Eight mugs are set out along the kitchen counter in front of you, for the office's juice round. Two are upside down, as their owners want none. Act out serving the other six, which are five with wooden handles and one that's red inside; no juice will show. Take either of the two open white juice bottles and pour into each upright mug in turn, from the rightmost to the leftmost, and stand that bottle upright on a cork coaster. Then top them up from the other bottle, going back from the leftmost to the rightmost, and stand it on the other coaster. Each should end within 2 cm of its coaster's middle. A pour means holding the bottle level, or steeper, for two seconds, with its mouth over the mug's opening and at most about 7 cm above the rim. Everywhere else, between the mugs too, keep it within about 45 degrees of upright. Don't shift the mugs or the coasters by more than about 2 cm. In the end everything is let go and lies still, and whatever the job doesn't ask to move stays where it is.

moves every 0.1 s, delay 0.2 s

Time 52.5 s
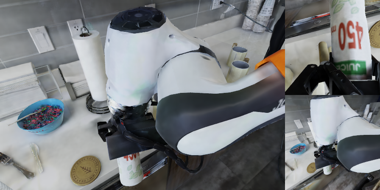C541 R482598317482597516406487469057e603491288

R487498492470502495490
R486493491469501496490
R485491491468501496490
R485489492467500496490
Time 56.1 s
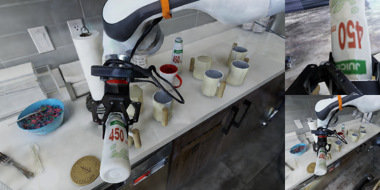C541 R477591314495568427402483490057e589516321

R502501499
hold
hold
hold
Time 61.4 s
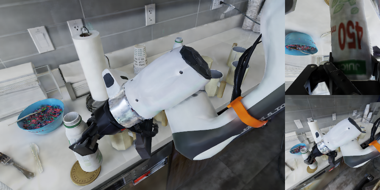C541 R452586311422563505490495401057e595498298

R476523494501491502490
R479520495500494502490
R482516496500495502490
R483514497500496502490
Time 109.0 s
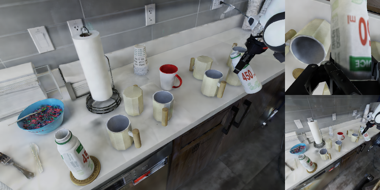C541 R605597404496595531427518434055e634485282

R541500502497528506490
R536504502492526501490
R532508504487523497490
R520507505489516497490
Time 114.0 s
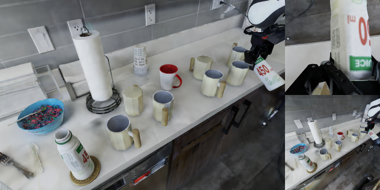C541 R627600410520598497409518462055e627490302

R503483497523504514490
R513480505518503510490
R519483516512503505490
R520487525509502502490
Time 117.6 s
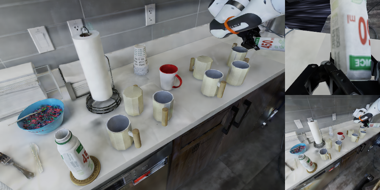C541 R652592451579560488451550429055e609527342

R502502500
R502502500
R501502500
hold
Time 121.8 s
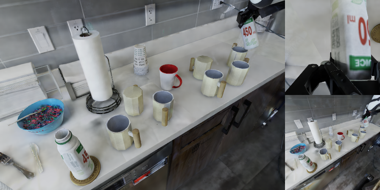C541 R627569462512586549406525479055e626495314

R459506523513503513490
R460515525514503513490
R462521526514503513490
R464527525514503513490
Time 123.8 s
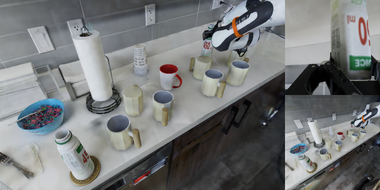C541 R594593485489563577401500485055e618513335

R499510500503502502490
R499508500503502502490
R499505500503502502490
R499502500502502502490
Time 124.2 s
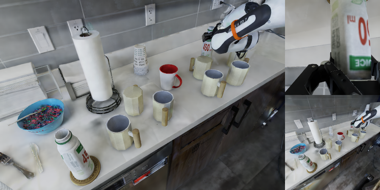C541 R594596485489563577401500485055e617515336

R499500499502502502490
R499500499502502502490
R499501499502502502490
R499501498502501502490
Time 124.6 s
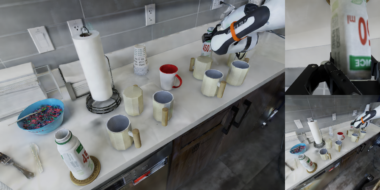C541 R594596485489562577401500486055e617515336

R499502498
R499502497
R500501497
R500500496
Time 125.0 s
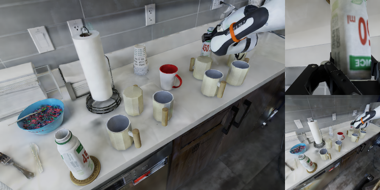C541 R594596486489561579401499487055e617516337

R500499497
R500499497
R500499497
R500499497
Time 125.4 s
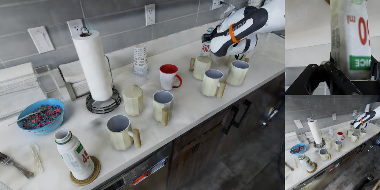C541 R594597485489560579401499487055e617516337

R501499497
R501498498
R501498498499500500533
R501498498499500500533
R501499498499500500533
R501500498499500500526
R501501499499500500517
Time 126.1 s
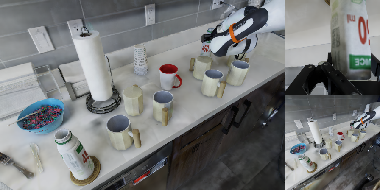C541 R594596485489560579401499487066e617516337

R501502499499500500508
R501502500
R501502500
hold
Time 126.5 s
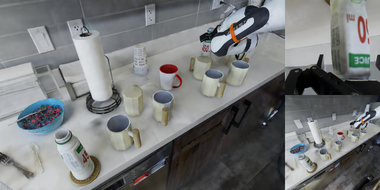C541 R594596485489560579401498487088e617515336

hold
hold
hold
hold
R500495495
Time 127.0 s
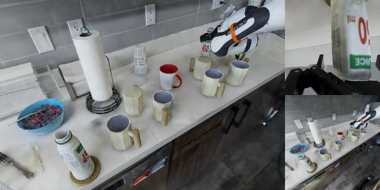C541 R594596484489561579401498487088e617515336

R501490489
R503483479
R504478471
R505473466
R504470463
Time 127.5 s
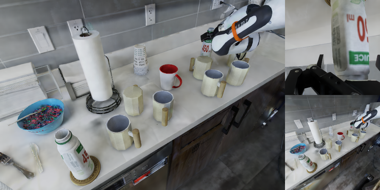C541 R595594482489561578401498487088e618513334

R504466465
R504464468
R505462473
R505461477
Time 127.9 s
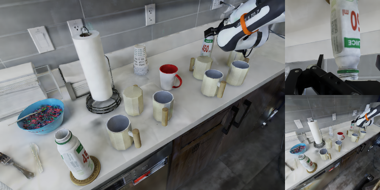C541 R595587476488561578401497487088e619506328

R504466483
R503470487
R502482491
R502492495
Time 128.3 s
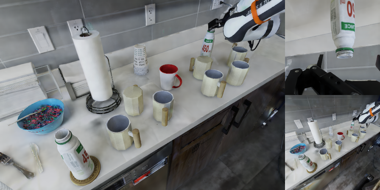C541 R596574469488561579401497487088e621498318

R502499497
R502501499
R501501500
hold
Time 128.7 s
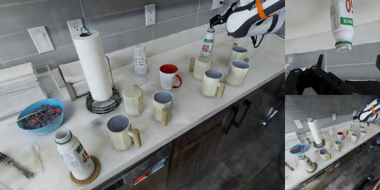C541 R596570467488561578401497487088e621496315

hold
hold
hold
hold
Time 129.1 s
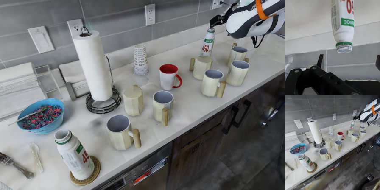C541 R596571467488561578401498487088e621496315

hold
hold
hold
hold
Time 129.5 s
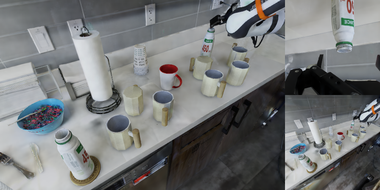C541 R596571467489561578401498487088e620496315

hold
hold
hold
hold
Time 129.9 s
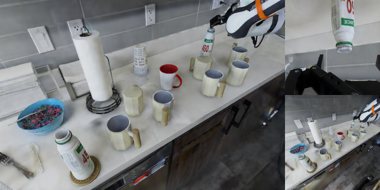C541 R596571467489561578401498487088e620496315

hold
hold
hold
hold
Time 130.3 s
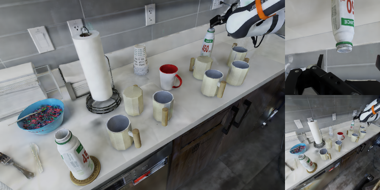C541 R596571467489561578401498487088e620496315

done
